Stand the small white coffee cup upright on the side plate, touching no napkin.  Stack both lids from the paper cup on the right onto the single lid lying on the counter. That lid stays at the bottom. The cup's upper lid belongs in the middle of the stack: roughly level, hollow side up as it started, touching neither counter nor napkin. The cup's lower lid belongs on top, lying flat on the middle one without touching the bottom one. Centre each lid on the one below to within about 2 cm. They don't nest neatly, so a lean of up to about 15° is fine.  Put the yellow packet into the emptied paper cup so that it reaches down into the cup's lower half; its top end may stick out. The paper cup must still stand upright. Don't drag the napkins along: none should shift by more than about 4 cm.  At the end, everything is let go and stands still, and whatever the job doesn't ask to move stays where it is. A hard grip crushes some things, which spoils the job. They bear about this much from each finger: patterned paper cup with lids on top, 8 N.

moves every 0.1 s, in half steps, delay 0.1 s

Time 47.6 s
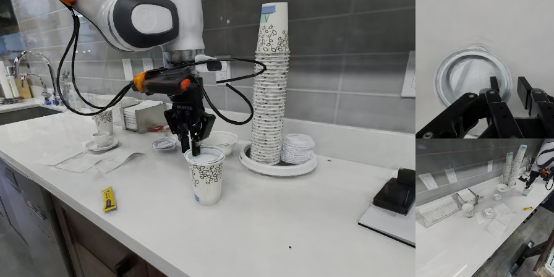C520 R487557384500600500420500560029e392444328

hold
hold
hold
R502502500500500500471
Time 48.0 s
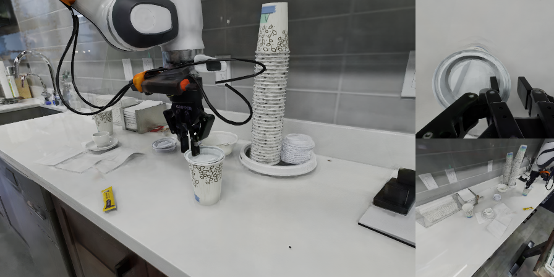C520 R486557384499600500420499560029e392444328

R502502500500500500471
R502502500500500500474
R502502500500500500484
R502502500500500500490
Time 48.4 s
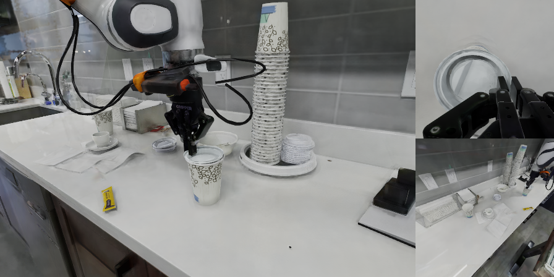C520 R486557384499600500420499560010e392444328

R502502500500500500490
R500502500500500500490
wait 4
R500488500
R500474500
R490452524
R478430548
R453438589
R433454619496500501490
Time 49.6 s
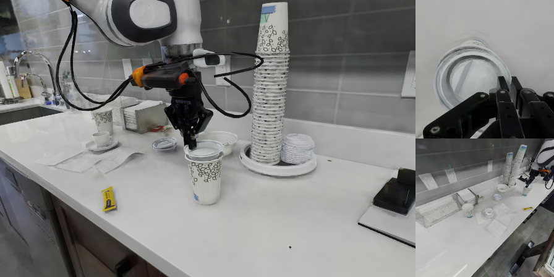C520 R486553388501600502420500560010e391443328

R422478639494500500490
R420496645492500500490
R427514641490502499490
R439524637490502499490
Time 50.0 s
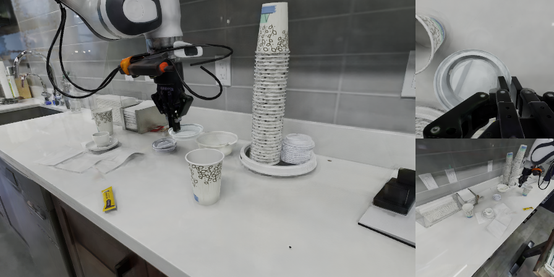C520 R473550410501600504420499560010e389444332

R445532637488502499490
R449534638488500499490
R450536640488500497490
R450536642488500497490
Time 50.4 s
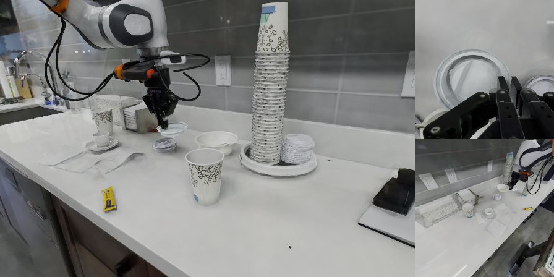C520 R461555432500600503420499560010e391448341

R449534644488502497490
R449534644489502495490
R458548632489502495490
R466562617489500495490
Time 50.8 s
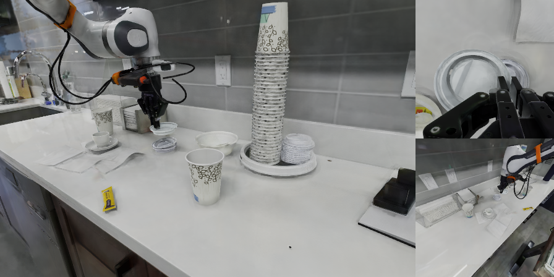C520 R449561453500600502420499560010e393455353

R489570576489500495490
R506572541491500496490
R519560515491502496490
R523544506493502494490
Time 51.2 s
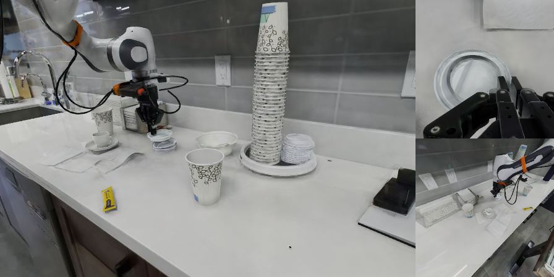C520 R444573465499600500420500560010e395464363

R523522506496500493490
R521506505496500491490
R520502503496500493490
R518502501496500493490
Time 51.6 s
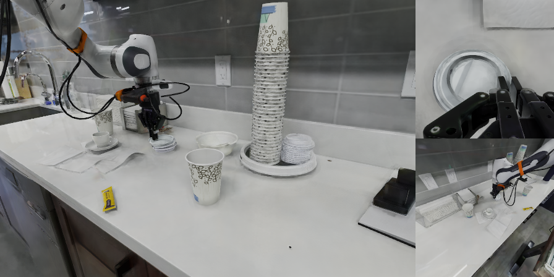C520 R444577465499600499420500561010e397467365

R518502501496500493490
R518502501496500493490
R516500502496500493490
R510500502
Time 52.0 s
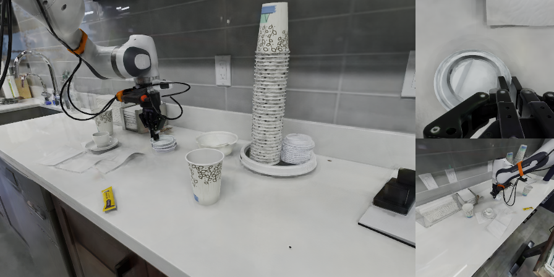C520 R446577465501600499420501561010e397467365

hold
hold
R497494497
R497494495
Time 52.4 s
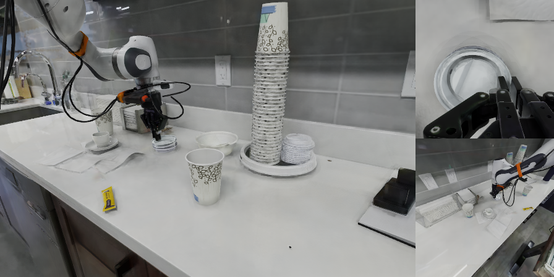C520 R447577466503600498420504561010e397468366

R498496493
R500496494
R499496496
R499498496
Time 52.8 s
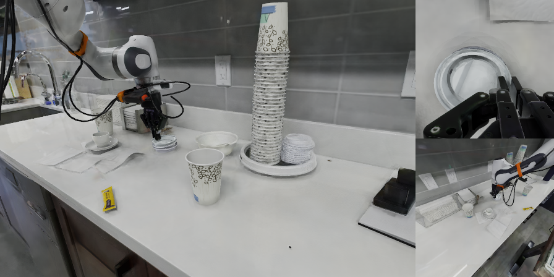C520 R447577466503600497421504561010e397468366

R499498498
hold
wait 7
R499498498500500500519
R499498498500500500519
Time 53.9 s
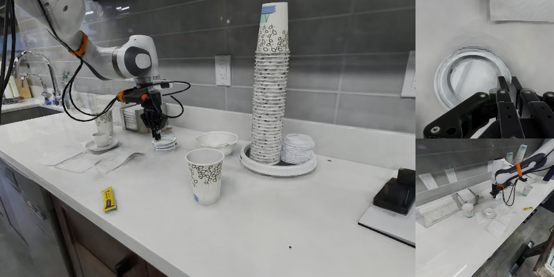C520 R447577466503600497421504561010e397468366

R499500498500500500519
R499500498500500502510
hold
hold
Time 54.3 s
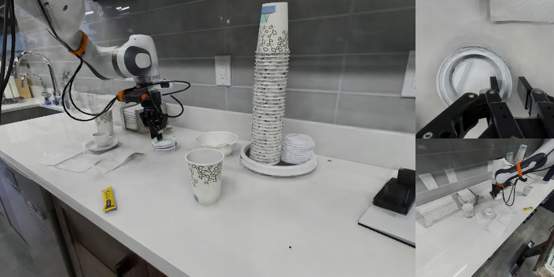C520 R447577465503600497421504561029e396468366

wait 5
R498486501
R496470501
R495434488502496500500
R493402478504492501500
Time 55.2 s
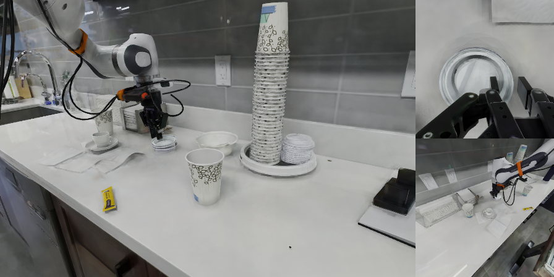C520 R447575465503600497421504561029e396466365

R488414425508474502500
R482440374510456502500
R476474333512444503506
R473494314514440501506
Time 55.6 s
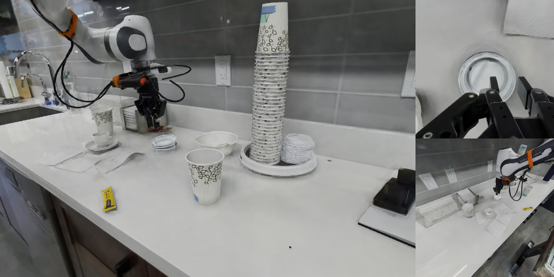C520 R447563456503600499414503551030e393458356

R468500306516440502507
R464500307516438500500
R465496310519438499500
R466492314519438499500
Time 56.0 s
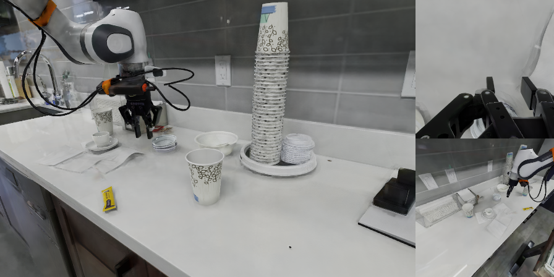C520 R445563429499600504403498523037e386445338

R470494317519440497505
R475498320520442495505
R479512323522440495506
R480524328522438495500
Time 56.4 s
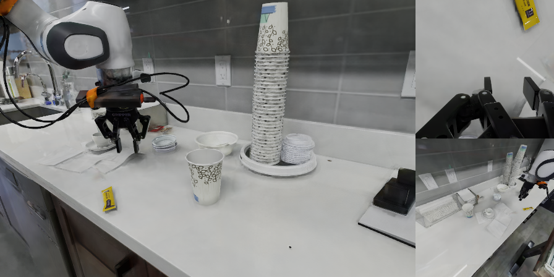C520 R441564401494599509400494493043e375439321

R483538345520440493500
R487546363520444493500
R491540403518456492500
R498532435514466493500
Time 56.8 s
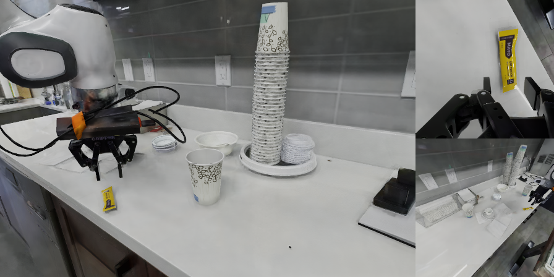C520 R437570377489598514407494465044e367437310

R505518470510480492500
R510506494508488492500
R513500507508494492500
R516496510506496491500
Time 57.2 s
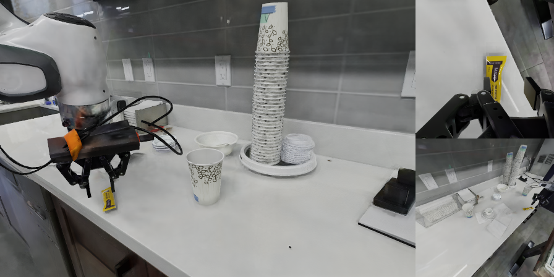C520 R436574370487598515411495455044e366437307

R516496510506498493500
R516496510506498493500
R510498509505500495500
R507500506
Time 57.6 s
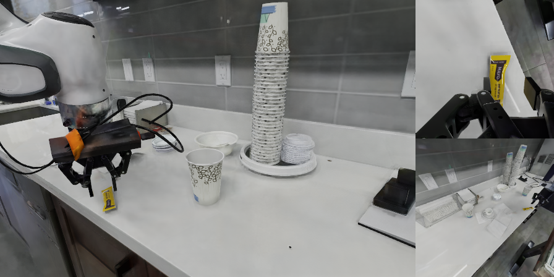C520 R437573370489598517411498454044e366437307

hold
hold
hold
hold
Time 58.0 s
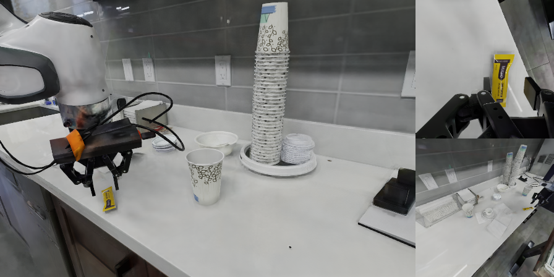C520 R438573371490598518411499454044e366437306

R500506500
R500512500
R500516500500502500500
R500520500
R502524500498504500500
R502526500
